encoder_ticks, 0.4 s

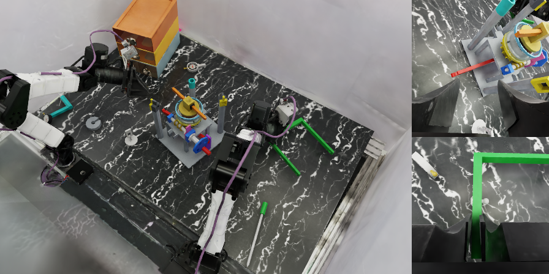R joints 16 123 75 13 30 20, 540 -235 49, 81 -30 -50, -34 -94 1, 14. L joints 5 74 36 8 46 -10, 333 204 160, 66 -68 -33, -49 -72 50, 60. Camera -167 -423 1105, 42 31 -85, 60 -80 1
2230,3452,2902,2193,2390,2273,14,2102,2887,2462,2144,2576,1932,60

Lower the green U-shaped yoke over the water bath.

2244,3422,2928,2154,2375,2303,0,2102,2887,2462,2144,2576,1932,60
